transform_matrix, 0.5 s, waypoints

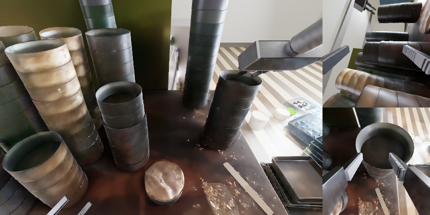R 596 -308 396, 69 1 -72, 1 -100 -1, 46. L 285 197 210, 73 -62 29, 22 -18 -96, 92. Base. Head -4 39. Camera 135 -5 634, 78 -3 -63, -3 -100 1
right matrix: 0.724 0.014 0.690 0.596 0.006 -1.000 0.014 -0.308 0.690 -0.006 -0.724 0.396; gripper: 0.046
left matrix: -0.645 0.220 0.732 0.285 -0.764 -0.183 -0.618 0.197 -0.002 -0.958 0.286 0.210; gripper: 0.092
base: 0.000 0.000 0.000
head: -0.071 0.680

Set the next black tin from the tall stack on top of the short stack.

right matrix: 0.739 0.007 0.674 0.646 -0.012 -1.000 0.023 -0.396 0.674 -0.025 -0.738 0.369; gripper: 0.040
base: 0.000 0.000 -0.002
